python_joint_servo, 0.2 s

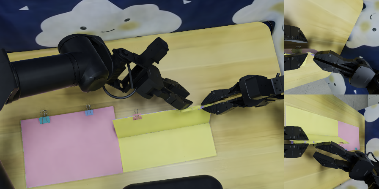R joints -20 -95 46 -127 -43 3 48, 299 -184 123, -3 71 -70, 100 5 0, 9. L joints 77 158 52 -97 105 17 -30, 327 -124 114, -32 -72 -62, -86 -5 50, 30. Camera 156 25 1018, 22 -3 -98, -13 -99 0
right.servo_j([-0.347, -1.655, 0.798, -2.217, -0.754, 0.050, 0.831])
right.gripper.move(0.009)
left.servo_j([1.342, 2.757, 0.902, -1.691, 1.833, 0.288, -0.524])
left.gripper.move(0.030)

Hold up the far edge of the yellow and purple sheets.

right.servo_j([-0.347, -1.655, 0.798, -2.212, -0.753, 0.049, 0.827])
right.gripper.move(0.000)
left.servo_j([1.341, 2.753, 0.906, -1.698, 1.837, 0.285, -0.525])
left.gripper.move(0.040)
